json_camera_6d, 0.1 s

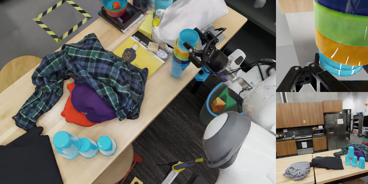R 191 -203 776, -76 -63 -19, -55 77 -33, 73. Camera 909, 0 -39 -92
{"arm": {"position": [0.191, -0.203, 0.776], "rotation": [-0.356, 0.146, 0.923, -0.549, 0.766, -0.333], "gripper": 0.073}}

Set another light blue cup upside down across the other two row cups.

{"arm": {"position": [0.191, -0.204, 0.773], "rotation": [-0.352, 0.146, 0.925, -0.548, 0.769, -0.330], "gripper": 0.033}}
